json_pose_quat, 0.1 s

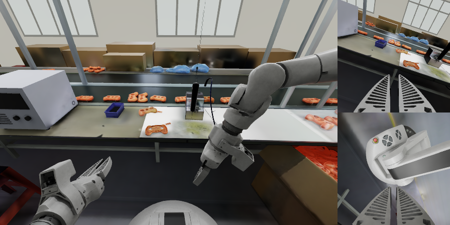R 174 -82 91, -8 32 -94, -87 44 22, 13. L 206 257 156, 92 -1 -39, 11 -95 29, 20. Base. Camera -117 27 579, 84 -1 -54, -1 -100 0
{"right": {"position": [0.174, -0.082, 0.091], "rotation": [0.049, -0.505, 0.847, 0.159], "gripper": 0.013}, "left": {"position": [0.206, 0.257, 0.156], "rotation": [0.092, 0.825, 0.128, 0.543], "gripper": 0.020}, "base": [0.000, 0.000, 0.000]}

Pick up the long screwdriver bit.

{"right": {"position": [0.189, -0.142, 0.072], "rotation": [0.029, -0.524, 0.847, 0.089]}, "left": {"rotation": [0.092, 0.825, 0.128, 0.542]}}
